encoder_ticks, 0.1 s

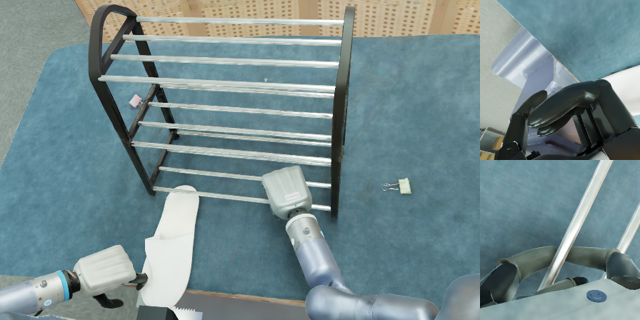R joints 27 -104 19 -93 -66 53 -54, 369 -65 42, 6 32 -94, 90 39 20, 0, tips 10 108 101, 0 115 134, -12 84 85, -29 82 72, -45 83 62. L joints -18 -70 11 -105 104 47 29, 146 220 13, -31 -23 -92, 77 -62 -10, 36, tips -5 90 121, 9 122 145, 21 81 96, 34 87 76, 51 86 67. Camera 2 -197 893, 47 22 -85, 16 -97 -17
2354,859,2269,991,1293,2651,1434,0,10,108,101,0,115,134,-12,84,85,-29,82,72,-45,83,62,1845,1246,2178,849,3233,2579,2376,36,-5,90,121,9,122,145,21,81,96,34,87,76,51,86,67

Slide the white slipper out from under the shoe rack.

2354,859,2269,991,1293,2651,1434,0,10,108,101,0,114,134,-12,84,85,-29,82,72,-45,83,62,1837,1211,2146,806,3169,2524,2459,42,-5,90,121,9,122,145,21,81,96,34,87,76,51,86,67
